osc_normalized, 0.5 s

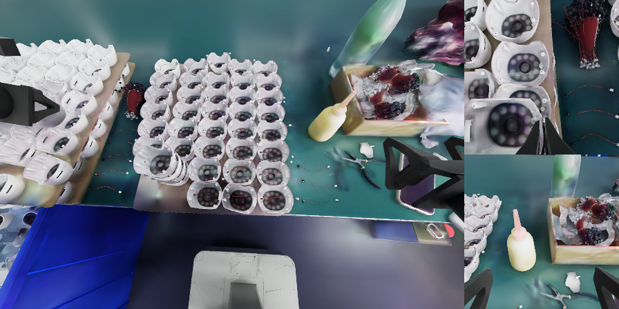R 438 -247 190, 94 0 -35, 1 -100 2, 89. L 534 450 145, 54 8 -84, -8 -99 -15, 5. Camera 312 39 424, 40 4 -92, 4 -100 -2

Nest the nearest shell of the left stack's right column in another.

[0.000, 0.000, 0.000, 0.000, 0.000, 0.000, -0.98, 0.030, -0.019, -0.074, 0.004, -0.002, -0.019, 1.00]
